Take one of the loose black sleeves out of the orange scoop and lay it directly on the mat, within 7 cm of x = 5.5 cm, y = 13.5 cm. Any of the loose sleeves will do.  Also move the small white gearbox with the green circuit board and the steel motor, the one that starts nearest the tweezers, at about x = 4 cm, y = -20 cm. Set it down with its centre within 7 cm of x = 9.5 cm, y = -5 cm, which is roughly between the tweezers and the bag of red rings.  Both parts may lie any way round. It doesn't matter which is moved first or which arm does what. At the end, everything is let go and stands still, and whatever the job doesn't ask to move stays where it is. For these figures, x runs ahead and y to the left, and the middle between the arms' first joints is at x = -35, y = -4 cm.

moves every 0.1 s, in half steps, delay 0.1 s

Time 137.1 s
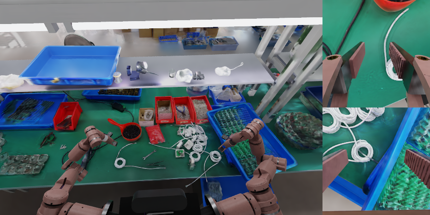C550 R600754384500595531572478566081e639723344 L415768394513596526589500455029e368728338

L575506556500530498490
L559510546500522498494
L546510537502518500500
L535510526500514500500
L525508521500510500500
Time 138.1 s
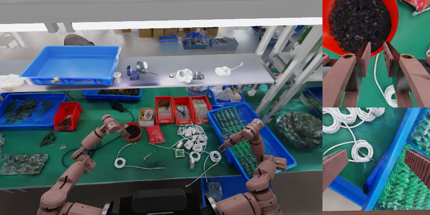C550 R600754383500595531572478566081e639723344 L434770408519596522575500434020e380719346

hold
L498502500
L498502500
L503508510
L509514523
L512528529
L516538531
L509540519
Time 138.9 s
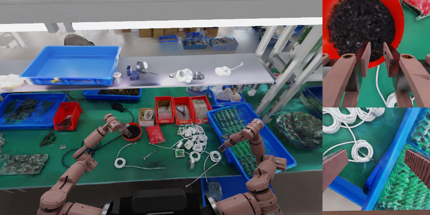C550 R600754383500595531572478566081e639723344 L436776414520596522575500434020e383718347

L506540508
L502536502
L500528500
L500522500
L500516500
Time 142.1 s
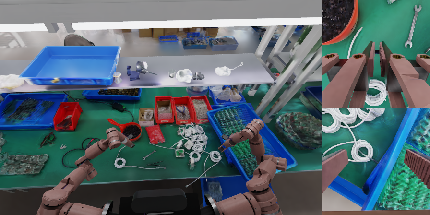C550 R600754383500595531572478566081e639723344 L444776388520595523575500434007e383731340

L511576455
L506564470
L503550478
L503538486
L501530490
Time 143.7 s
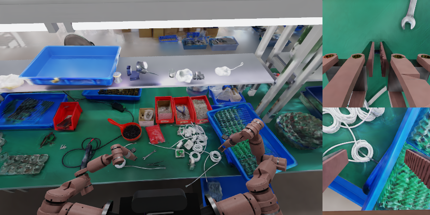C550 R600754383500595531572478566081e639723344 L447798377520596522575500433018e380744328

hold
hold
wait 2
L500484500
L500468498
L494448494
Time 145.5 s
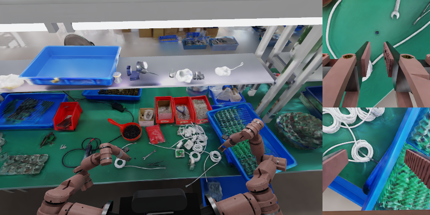C550 R599755384500595531573479565081e637724345 L439777368520596522574500433020e379740332

R448510501498512504500e475492519
R434514502498516506500e467490522
R420518503498520506500
R400520504498524508500
R386524501497526510500
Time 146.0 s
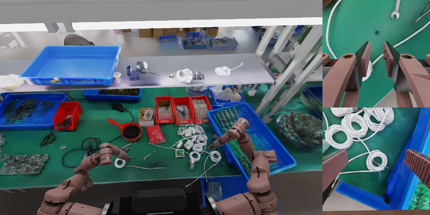C550 R583759384500596530584483552081e626724349 L439777368520596522574500433020e379740332

R380526501497528510500e409504519
R380532501497528510500e415502511
R386538503498526508500
R388546500495526510500
R394550500495528510500
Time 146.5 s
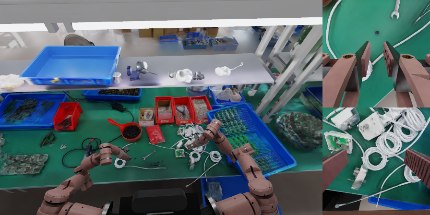C550 R550769386499596527597494525081e599729351 L439777368520596522574500433020e379740332

R412550499496524508500
R428546498498518508500
R448538497498514504500
R460532496498508502500
R472522498
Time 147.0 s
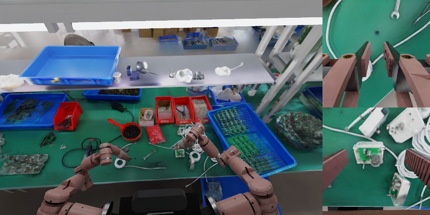C550 R533779386498597525600500509081e585733347 L439777368520596522574500433020e379740332

R482514499
R490506499
hold
hold
hold
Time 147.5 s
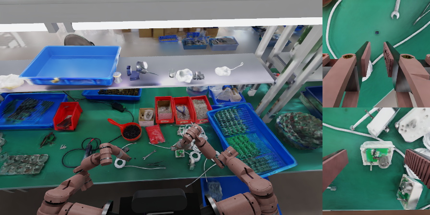C550 R530782386498597525600500508081e583735345 L439777368519596522574500433020e379740332

R502516500
R504530500
R504540498
R502544498
R502538498
R502530498
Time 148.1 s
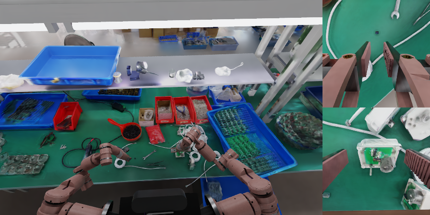C550 R529790386498597525600500508081e584738343 L439777368519596522574500433020e379740332

R500522500
R500516500
R500512498
R502508498
R502504500500500500467
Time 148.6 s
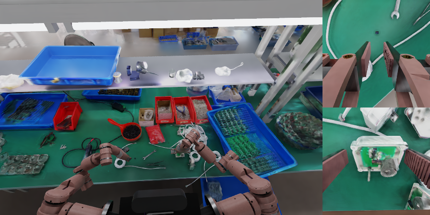C550 R530795386498597525600500508081e585740341 L439777368519596522574500433020e379740332

R500502500500500500467
R500500500500498500476
R500500500500498500484
R500502500500500500484
R500500500500500500484
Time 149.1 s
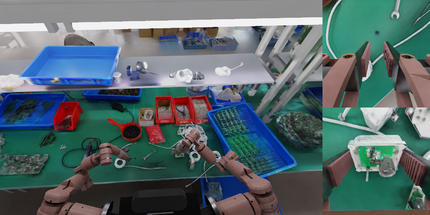C550 R530795386498597525600500508064e585739341 L439777368519596522574500433020e379740332

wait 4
R500488500
R500474500
R486460501
R472452502
R440468503
R416488501
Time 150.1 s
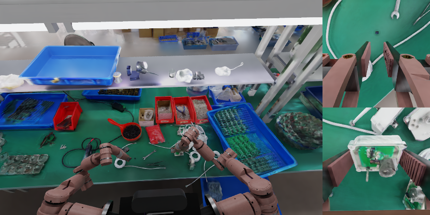C550 R524787386498597525600500508064e578734343 L439777368519596522574500433020e379740332

R404494498
R402496498
R420506497
R438516498
R464524498
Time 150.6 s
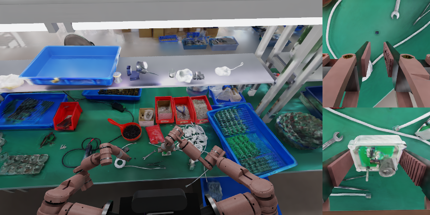C550 R502789386498597525600500508064e562727340 L439777368519596522574500433020e379740332

R482528497
R492526500
R498522500
R500516500
R500512500
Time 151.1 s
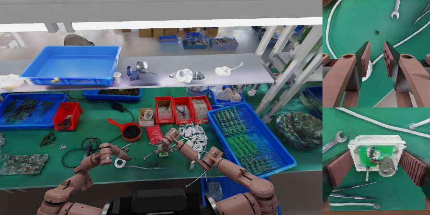C550 R500795386498597525600500508065e559726338 L439777368519596522574500433020e379740332

R500504500
hold
hold
hold
R500500500500500500518
R500500500500500500518
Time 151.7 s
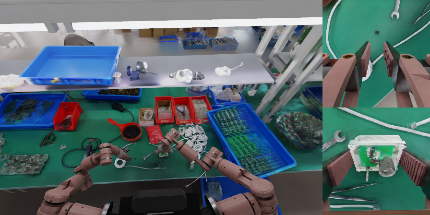C550 R500795386498597525600500508066e559727338 L439777368519596522574500433020e379740332

R500500500500500500515
hold
hold
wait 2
R500484500
R500468500
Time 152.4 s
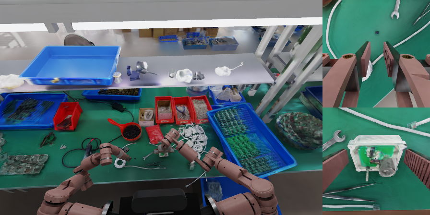C550 R500795386498597525600500508080e559726339 L439777368519596522574500433020e379740332

R500446500
R500432500
R512428499
R526426494
R530448494
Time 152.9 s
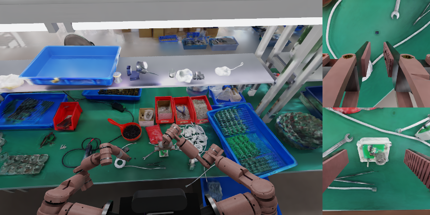C550 R503778384498597525600500509080e559722342 L439777368519596522574500433020e379740332

R524466495
R512484497
R502496500
hold
hold
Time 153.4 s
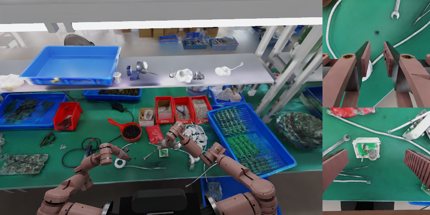C550 R506773384498597525600500509080e561722344 L439777368519596522574500433020e379740332

hold
hold
hold
hold
hold
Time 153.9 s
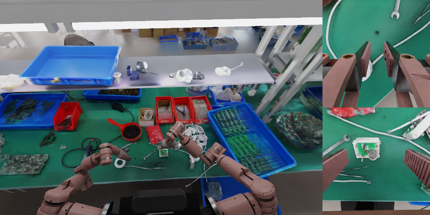C550 R506773384498597525600500509080e561722344 L439777368519596522574500433020e379740332

hold
hold
hold
hold
hold
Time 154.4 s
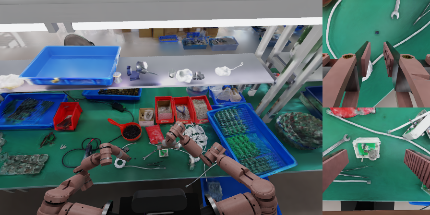C550 R506773384498597525600500509080e561722344 L439777368519596522574500433020e379740332

done
